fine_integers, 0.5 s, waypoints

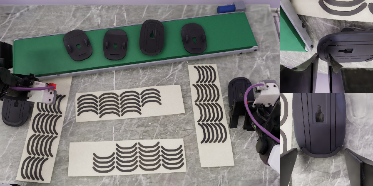R 308 -353 23, 79 7 -62, 9 -100 0, 86. L 345 367 60, 27 -4 -96, -96 10 -27, 16. Camera 2 -5 863, 39 -1 -92, 3 -100 2
30786,-35324,2299,-27866,-1262,-13604,8560,34486,36656,5985,-19738,21865,-3121,1630

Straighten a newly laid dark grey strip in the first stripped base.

31052,-35250,2305,-27786,-1343,-13774,8597,34645,36379,5632,-19831,21886,-3456,1639
